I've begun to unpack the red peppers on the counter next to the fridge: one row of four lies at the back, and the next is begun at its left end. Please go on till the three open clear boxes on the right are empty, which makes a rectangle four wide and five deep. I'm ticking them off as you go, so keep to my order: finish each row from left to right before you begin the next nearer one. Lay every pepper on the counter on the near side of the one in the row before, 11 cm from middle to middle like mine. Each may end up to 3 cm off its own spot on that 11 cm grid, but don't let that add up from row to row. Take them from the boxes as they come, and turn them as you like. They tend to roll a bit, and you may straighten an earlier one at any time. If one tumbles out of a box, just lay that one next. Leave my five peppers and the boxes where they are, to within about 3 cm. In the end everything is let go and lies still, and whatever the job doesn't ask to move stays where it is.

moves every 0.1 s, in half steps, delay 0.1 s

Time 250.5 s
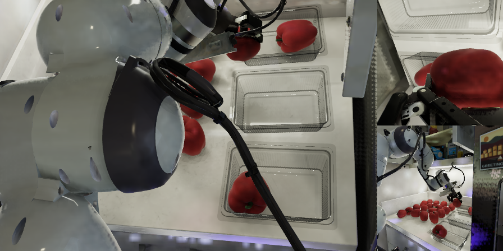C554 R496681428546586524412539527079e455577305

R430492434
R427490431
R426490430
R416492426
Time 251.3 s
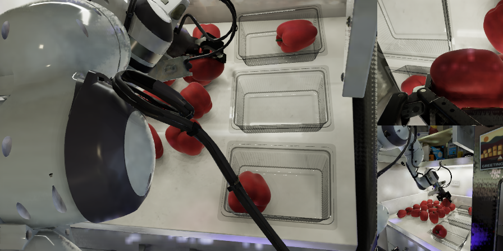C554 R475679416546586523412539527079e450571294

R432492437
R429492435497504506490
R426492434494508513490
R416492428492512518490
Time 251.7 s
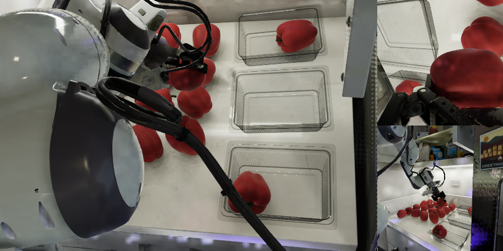C554 R465678410545587522412538528079e449569290

R431494440491510517490
R428496437489510520490
R424498435487514526490
R414500429485516529490
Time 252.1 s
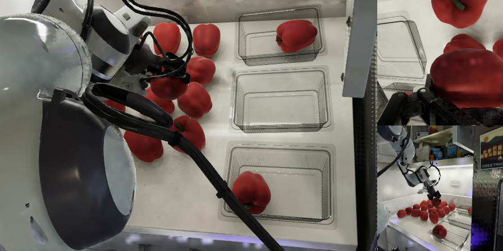C554 R455678404538591517411532533079e448568286

R407500426482514533490
R404500423482512533490
R405502425482512533490
R406506424482512533490
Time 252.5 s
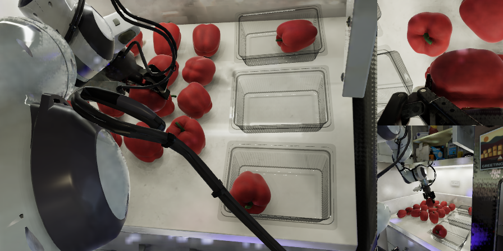C554 R442678396525597507410521539079e447567284

R406508424480512534490
R406510424480512534490
R407514426482512533490
R409518425482512533490
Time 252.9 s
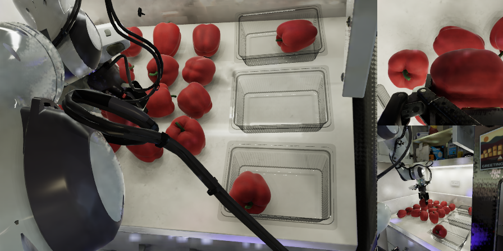C554 R429680388510599497411510545079e447567282

R409520425482512533490
R413526423483512535490
R416530426483512535490
R419534426485512534490
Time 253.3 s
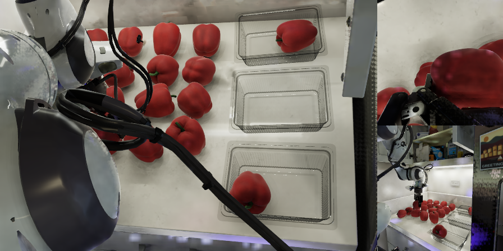C554 R416685379495599488414501552079e446567282

R422544432485514534490
R426552438487514535490
R430560445487514535490
R452548463493510525490
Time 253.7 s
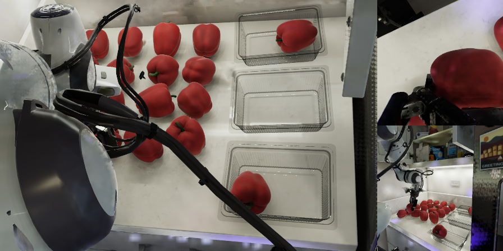C554 R405691370478596481419493558079e445567283

R462554473494510522490
R467554482494510522490
R468556484494510522490
R474552487495508519490
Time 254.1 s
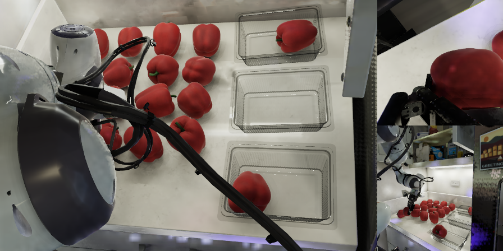C554 R401698366468592477423489563079e444568286

R482546492497506515490
R487538498500504512490
R493532499502504508490
R493528499502504508490
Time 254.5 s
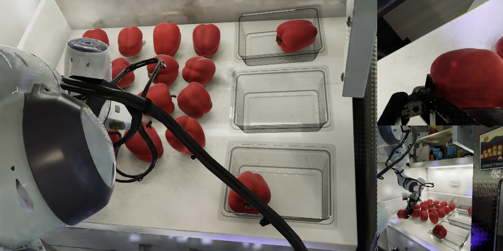C554 R399703365464590476425487565079e443569290

R495522498502504508490
R495522498503502505490
R496524500503502505490
R496524500503502505490
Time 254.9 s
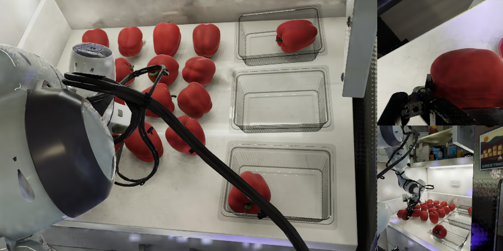C554 R399706365463590476425487565079e443570292

R495520498503502505514
R495514498503502505509
R495508498503502505509
R496506500503502505500
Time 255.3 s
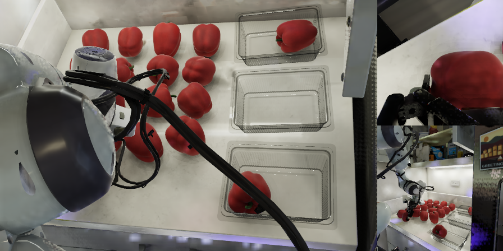C554 R399708365463590476425487565088e443571293

R496506500503502505500
R497506499
R499504498
hold
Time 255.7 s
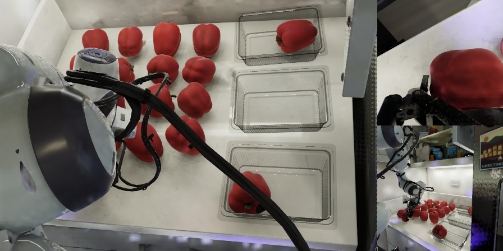C554 R398708365461589477426485566088e443571293

hold
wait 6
R510480506
R519460512
R531426522502498499500
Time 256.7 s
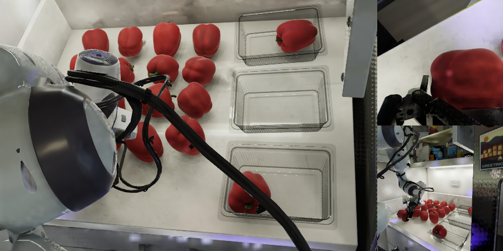C554 R398708366460589478427484566088e443570292

R541396527
R538386527508480498500
R531390526513468499500
R503412526519456501500
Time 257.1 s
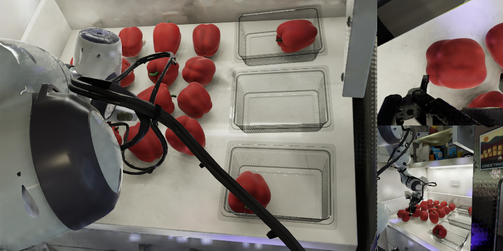C554 R402695371461590480423480560088e445568288

R481434527521450500500
R459462525521448500500
R441484522521446500500
R432502518522446499500
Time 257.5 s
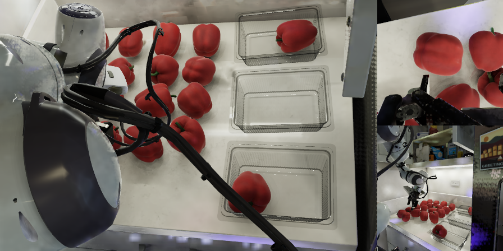C554 R397687375463591482412471538088e445568285

R430518519522446499500
R435528519524450498500
R444530518521454497500
R454526517518462499500
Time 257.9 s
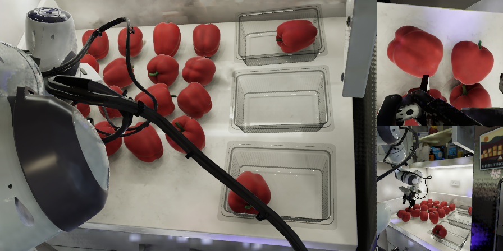C554 R386689376465593485406467511088e442568287

R472518516512474498500
R479514516510478497500
R483512514510480497500
R481512515510480497500
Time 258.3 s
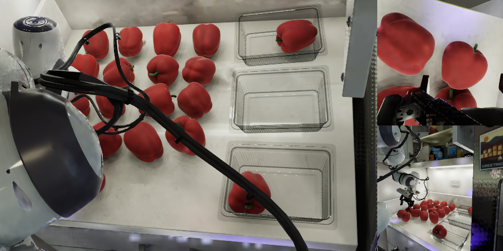C554 R382691376466593486406466499088e441569289

R480512514510482497500
R482512513508484498500
R482512513507484496500
R484512512507484496500
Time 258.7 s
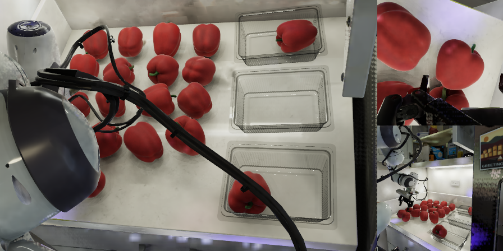C554 R379693377466593487407465491088e440570290

R486510512507488496500
R491506512505490497500
R496504509502494496500
R499502510502496496500
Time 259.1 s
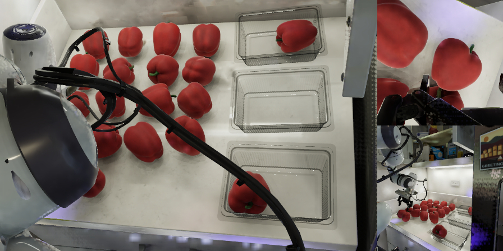C554 R378694377467593488407465486088e439570291

R499502510502496496500
R499502510502496496500
R499502510
R499502507
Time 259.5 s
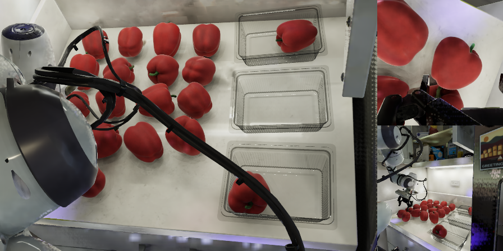C554 R377693377468594488407466484088e439571291

R500502504
hold
hold
hold
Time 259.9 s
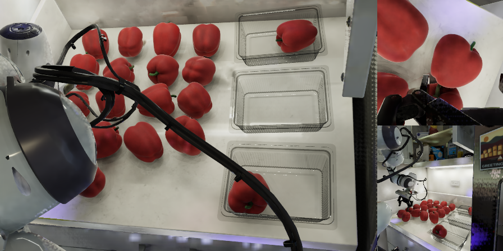C554 R377694378468594488407467484088e439571292

hold
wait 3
R492518502
R483536507
R477556504
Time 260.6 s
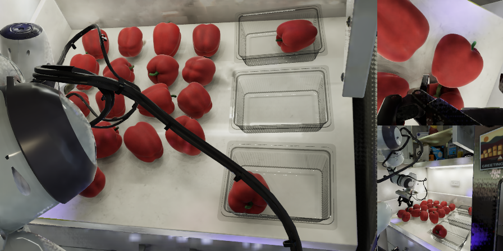C554 R377695378469594488407467484088e438572293

R473570501
R474570499
R473564497
R476552498
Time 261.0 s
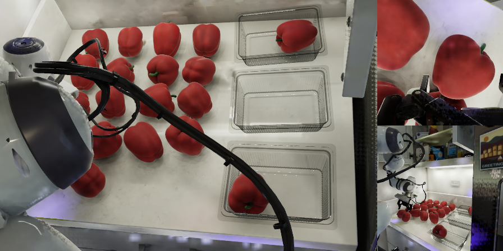C554 R375705378470595488407468484088e436574298

R476540498
R478526498
R481516499
R489504497500502504460
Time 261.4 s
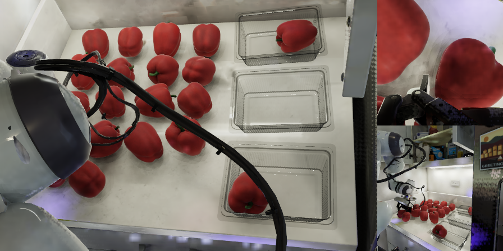C554 R373710377471595488406469483088e434576301

R496494493500502504460
R496492493500502504460
R496492493500502504460
R498494492500502504460
